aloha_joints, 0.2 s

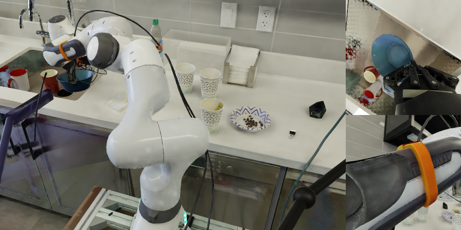R joints 33 60 32 -61 -40 124 -52, 531 632 4, 21 11 -97, -83 -50 -23, 4. Camera -589 -246 790, 76 27 -58, 33 -94 -1
[0.572, 1.053, 0.555, -1.071, -0.693, 2.173, -0.910, 0.05]

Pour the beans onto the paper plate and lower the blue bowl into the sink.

[0.588, 1.121, 0.531, -1.044, -0.708, 2.231, -0.897, 0.00]
